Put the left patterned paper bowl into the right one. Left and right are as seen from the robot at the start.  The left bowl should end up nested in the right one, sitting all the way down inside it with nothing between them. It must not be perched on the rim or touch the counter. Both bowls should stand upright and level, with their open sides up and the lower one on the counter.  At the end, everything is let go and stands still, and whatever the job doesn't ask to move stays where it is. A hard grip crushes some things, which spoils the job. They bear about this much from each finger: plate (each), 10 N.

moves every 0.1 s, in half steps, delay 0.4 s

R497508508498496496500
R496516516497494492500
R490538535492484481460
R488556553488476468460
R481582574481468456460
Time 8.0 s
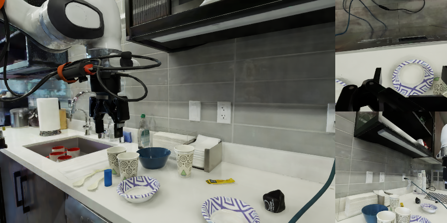C506 R460531372501600499424502565084e381449282

R476598588478462449468
R470610601476458443477
R469616607477454441487
R471620609476454443500
R473622610478454447500
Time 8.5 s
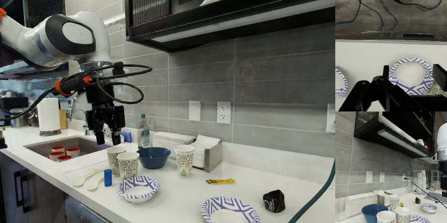C506 R458539379518598493418518554059e382448287

R480616602481460456500
R483612599484466462500
R488592585489476475500
R494574568492484483500
R500548548495494491500
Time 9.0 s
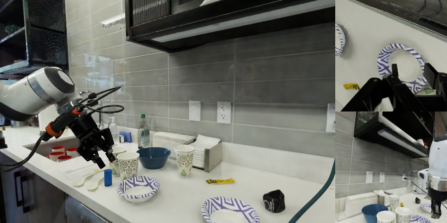C506 R451560396558581489422559523040e387445305

R506526533
R510508521
R510496515
R509492511
R507490509
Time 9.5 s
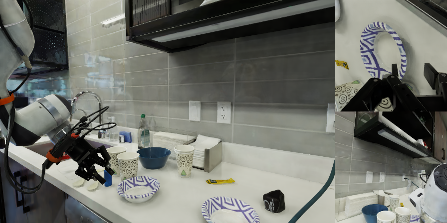C506 R448576407570571494429571506040e403446325

R507492507
R506494505
R506498503
hold
hold
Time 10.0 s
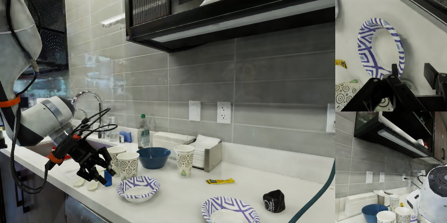C506 R448577409571570493430571506040e406447327

hold
hold
hold
hold
R506504499
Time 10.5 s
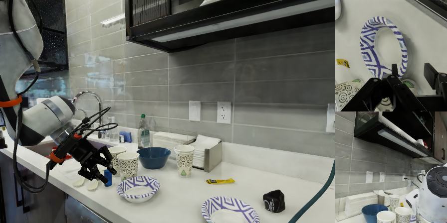C506 R449576409571570493431572507040e406447328

R512510499
R527522497
R539534494
R547544493
R551550494
R542544499
R532538502
R516526504
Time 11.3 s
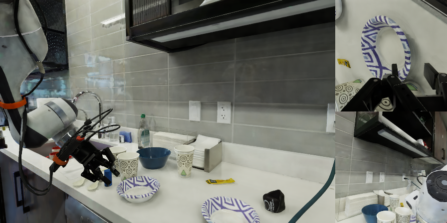C506 R453578409573568494432573506040e409448329

R506516505
R500510504
R500506504
R500506504
R498506504
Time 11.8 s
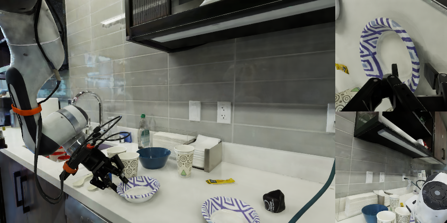C506 R460584408573568492432573506040e415450333

R498504502
R496502502
hold
hold
hold
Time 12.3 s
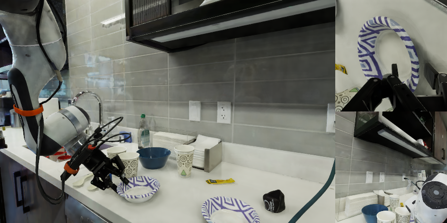C506 R460585408572569493431572507040e416450334

hold
R502500496
R502500496
hold
hold
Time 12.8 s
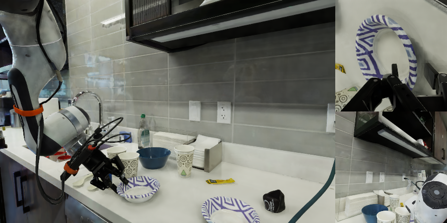C506 R460585409571570493431572507040e416450334

hold
R500498498500500500484
R500498498500500500484
R500498498500500500486
R500498498500500500495
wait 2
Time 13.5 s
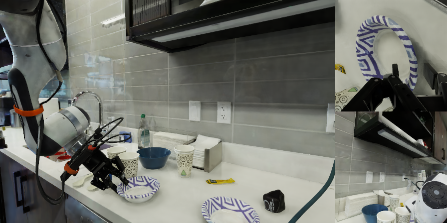C506 R460585408571570493431572507034e416450334

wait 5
R500500500500500500487
R500500500500500500487
R500502500500500500489
hold
hold
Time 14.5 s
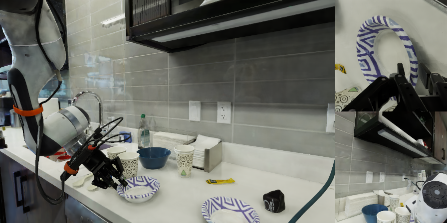C506 R460585408572570493431572507023e416450333

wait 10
R500486500
R500470500
R509440495
R515414490
R537410474
R555416462500500502500
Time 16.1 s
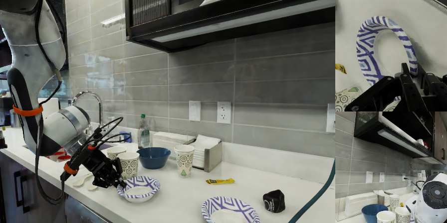C506 R460585408572569493431572507011e415450333

R579444445
R598468433
R618486423499502506500
R630496420
R642498420
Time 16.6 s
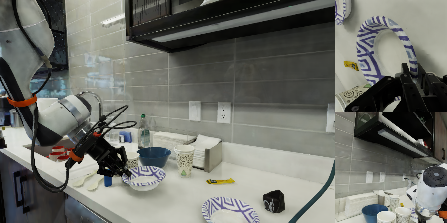C506 R466573407572570494431572507011e408447325

R646500420500498504500
R646500424499498506500
R645502428499498506500
R640502442499498506500
R635506451
